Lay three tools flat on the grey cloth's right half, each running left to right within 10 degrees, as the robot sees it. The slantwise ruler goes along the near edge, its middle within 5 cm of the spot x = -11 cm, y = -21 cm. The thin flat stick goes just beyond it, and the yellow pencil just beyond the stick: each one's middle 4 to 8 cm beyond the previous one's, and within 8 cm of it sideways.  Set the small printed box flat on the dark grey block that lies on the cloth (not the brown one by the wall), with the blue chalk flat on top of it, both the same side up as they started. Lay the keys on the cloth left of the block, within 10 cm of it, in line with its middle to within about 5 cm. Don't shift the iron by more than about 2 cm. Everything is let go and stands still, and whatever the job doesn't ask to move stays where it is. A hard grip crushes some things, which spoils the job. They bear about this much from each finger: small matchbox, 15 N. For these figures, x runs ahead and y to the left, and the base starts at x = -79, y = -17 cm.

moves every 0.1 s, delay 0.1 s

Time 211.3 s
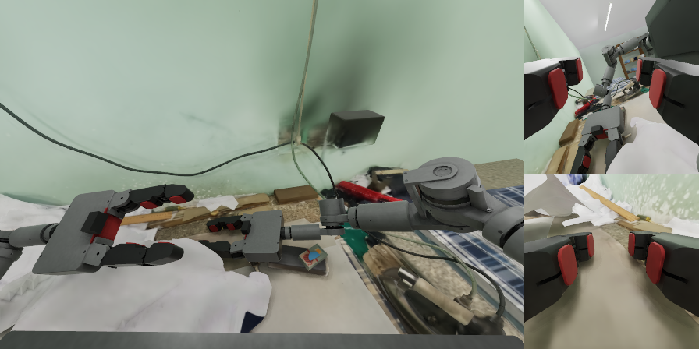C535 R446642355405525515517504598074e595565314 L455574315598483497504541409106e340534285 E500536

R490500503
R489500505500501500500
R491500503e497506499
R491500503500501500500
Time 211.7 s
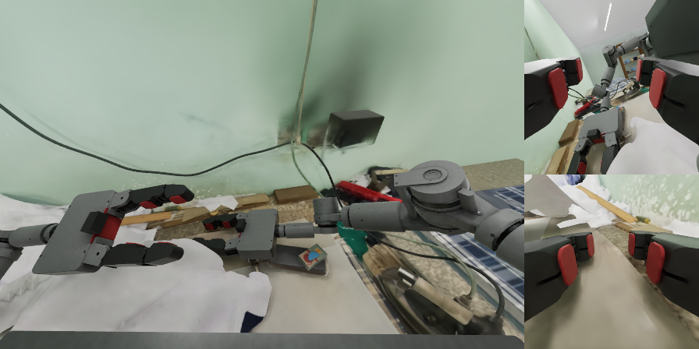C535 R442642357405525516518504598074e591566314 L455574315598483497504541409106e340534285 E500536

R489501505
R491500504
R491500504500501500500
R488500505500502500500
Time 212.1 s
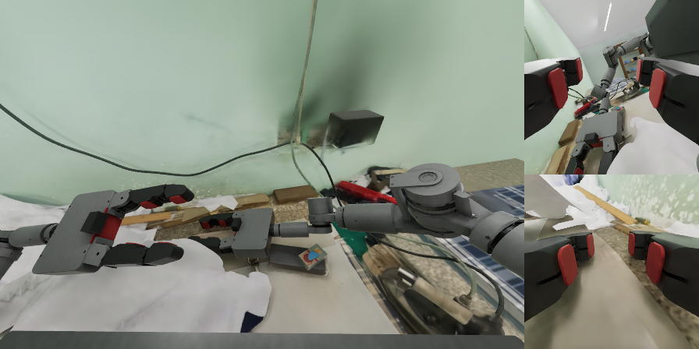C535 R439642359405525517519504598074e588568313 L455574315598483497504541409106e340534285 E500536

R490500504
R491501504
R489500505500501500500
R491500504
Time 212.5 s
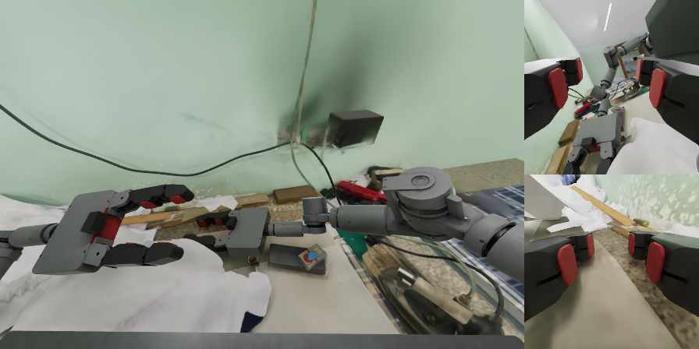C535 R434642362405525519521504598074e584569312 L455574315598483497504541409106e340534285 E500536

R496500501
Re504504500
R500495500e507501501
R501491500
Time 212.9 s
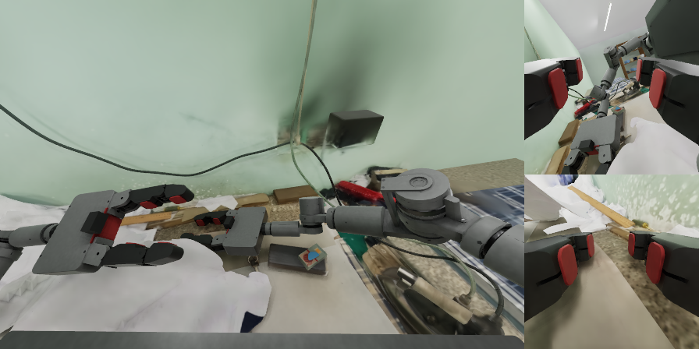C535 R433642361405526519521504598074e584569312 L455574315598483497504541409106e340534285 E500536

R500489502
R499488503
R505492504
R510496505501501500500
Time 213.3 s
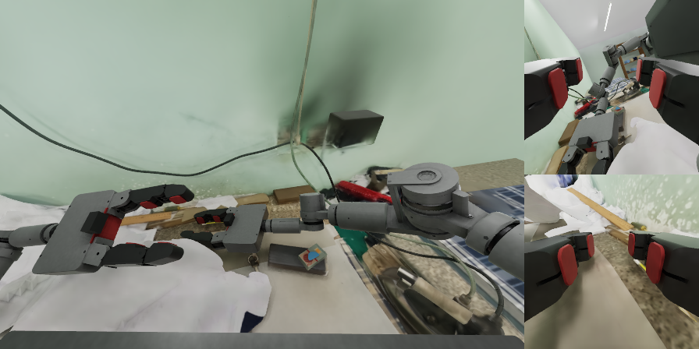C535 R435639362405526520521505598074e586567313 L455574315598483497504541409106e340534285 E500536

R511497506
R511498507
R509497505
R506497503
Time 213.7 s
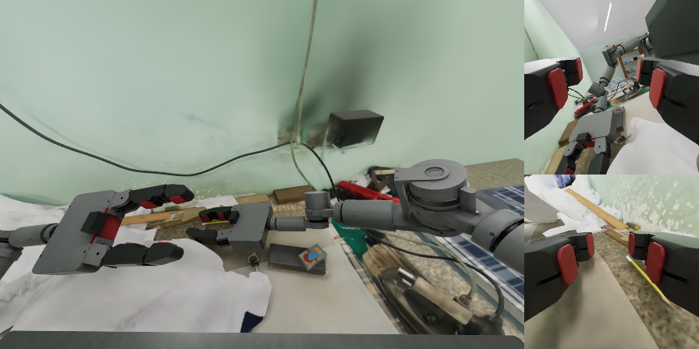C535 R439638365406526521523504597074e590566313 L455574315598483497504541409106e340534285 E500536

R506498503501501500500e511503501
R507500503e512505501
R507500504
R506500503
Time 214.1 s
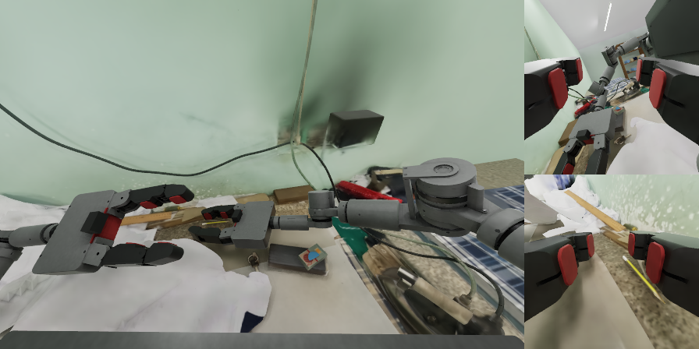C535 R441637367406526522524503597074e592567313 L455574315598483497504541409106e340534285 E500536

R505499502501500501500
R504499501
R504500502
R504500502
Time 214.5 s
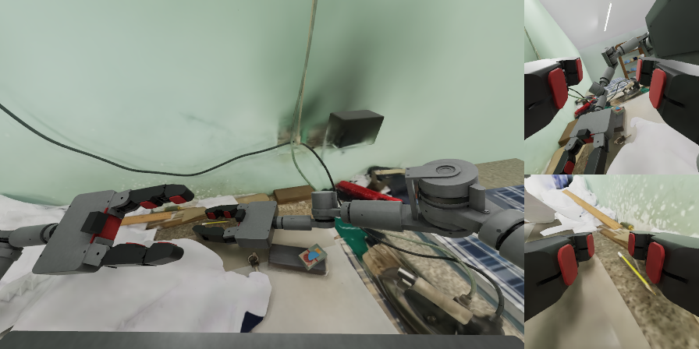C535 R443638367406525522524503597074e594568314 L455574315598483497504541409106e340534285 E500536

R503500502
R503499501501501500500
R503499501
R502499501
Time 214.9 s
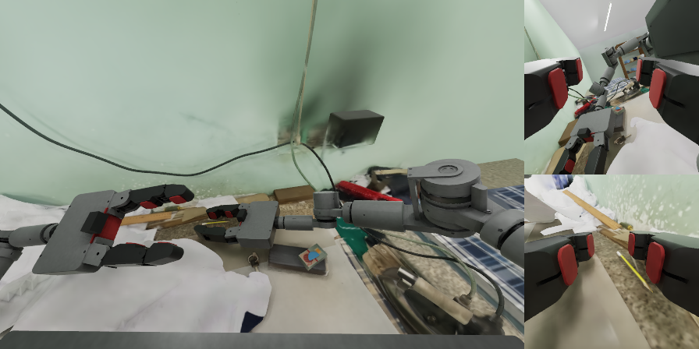C535 R445638367406525523524503597074e595568314 L455574315598483497504541409106e340534285 E500536

R501499501
R502500501
R502500501
R502499501
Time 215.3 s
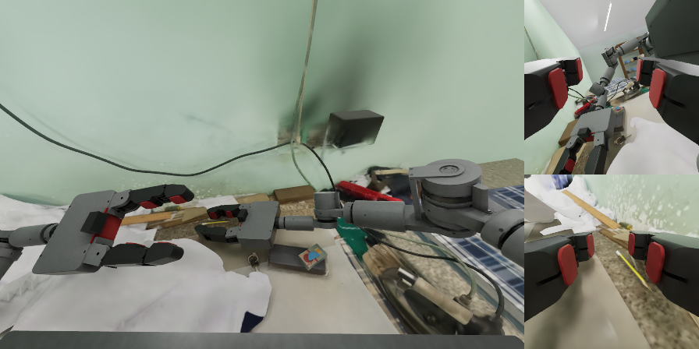C535 R445638368406525523525503597074e596568314 L455574315598483497504541409106e340534285 E500536

R502499501
R502499501e505504500
R502499500e506505500
R503500501502500500500
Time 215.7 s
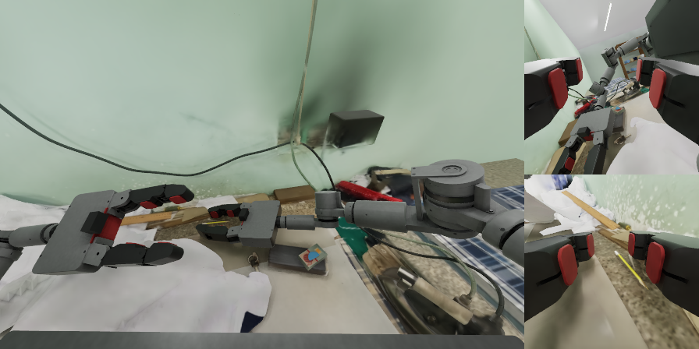C535 R446638369406525523525503597074e597569314 L455574315598483497504541409106e340534285 E500536

R502499501
R502499501
hold
hold
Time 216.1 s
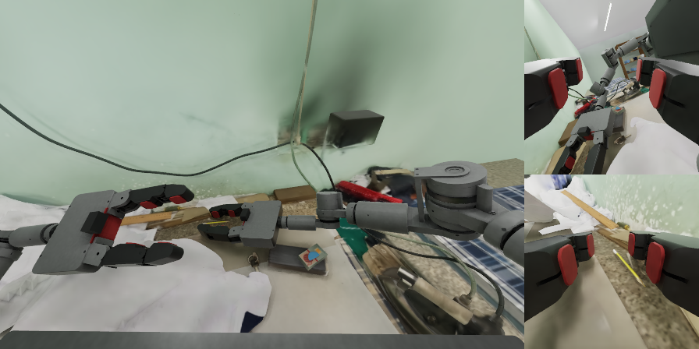C535 R447638369406524524525502597074e599569313 L455574315598483497504541409106e340534285 E500536

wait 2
R505501500499499499500
R511503501498497498500
R514503502498496497500
R513502501498496497500
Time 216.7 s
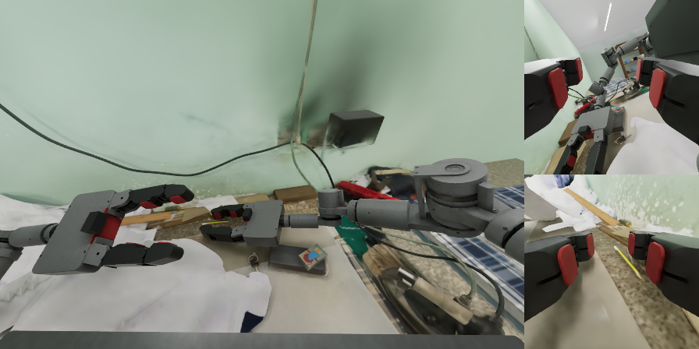C535 R451640369406527520522504597074e598567314 L455574315598483497504541409106e340534285 E500536

R508502501499498498500
R504505500
R504508501
R502507500
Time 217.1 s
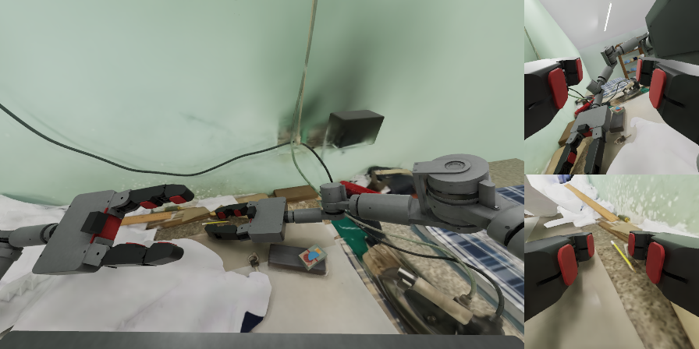C535 R453642370406529518520505598074e598566314 L455574315598483497504541409106e340534285 E500536

R501505499
R501503496
R501501495
R502500494
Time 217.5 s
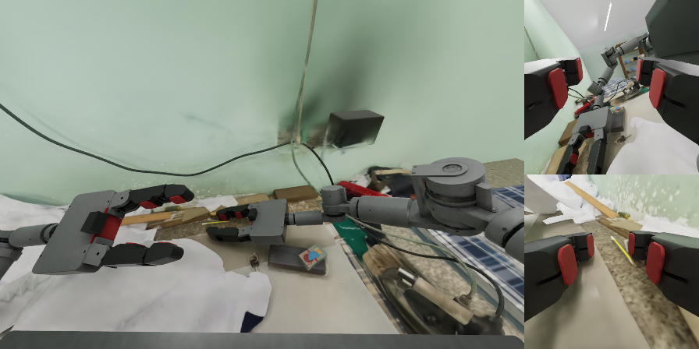C535 R454643369406529518520504598074e599567314 L455574315598483497504541409106e340534285 E500536

R502499491
R502499491
R502500492
R502500492
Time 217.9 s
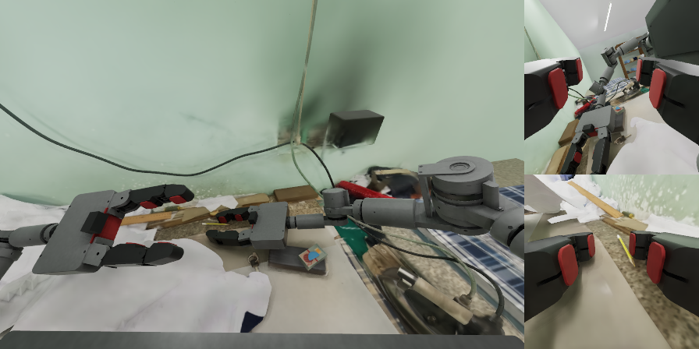C535 R455643365406529518520504598074e602566314 L455574315598483497504541409106e340534285 E500536

R503500491
R503499492
R502499493
R501499496
